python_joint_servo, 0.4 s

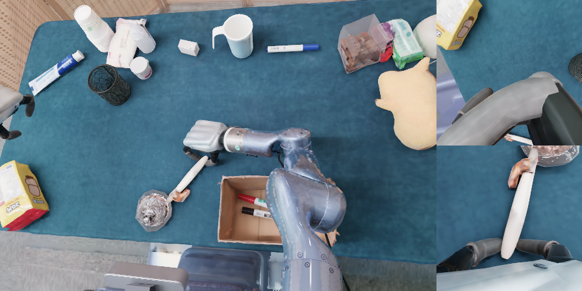R joints 71 -115 -15 -22 -118 56 60, 354 33 7, -56 19 -81, 31 95 1, 18, tips -11 101 111, -31 118 141, -34 76 91, -46 75 79, -60 76 58. L joints -60 -26 22 -118 62 42 16, 363 405 239, -9 3 -100, 97 -24 -10, 38, tips 3 93 118, 20 133 139, 25 79 87, 42 76 78, 55 79 64. Camera 161 -191 859, 27 21 -94, 11 -98 -18
right.servo_j([1.238, -2.004, -0.255, -0.384, -2.051, 0.974, 1.044])
right.gripper.move(0.018)
right.move_thumb(-0.011, 0.101, 0.111)
right.move_index(-0.031, 0.118, 0.141)
right.move_middle(-0.034, 0.076, 0.091)
right.move_ring(-0.046, 0.075, 0.079)
right.move_little(-0.060, 0.076, 0.058)
left.servo_j([-1.055, -0.446, 0.382, -2.060, 1.076, 0.736, 0.275])
left.gripper.move(0.038)
left.move_thumb(0.003, 0.093, 0.118)
left.move_index(0.020, 0.133, 0.139)
left.move_middle(0.025, 0.079, 0.087)
left.move_ring(0.042, 0.076, 0.078)
left.move_little(0.055, 0.079, 0.064)

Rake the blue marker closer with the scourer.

right.servo_j([1.299, -1.650, -0.020, -1.128, -1.834, 0.576, 0.417])
right.gripper.move(0.000)
right.move_thumb(-0.011, 0.100, 0.111)
left.gripper.move(0.044)
left.move_thumb(0.002, 0.094, 0.117)
left.move_index(0.020, 0.132, 0.139)
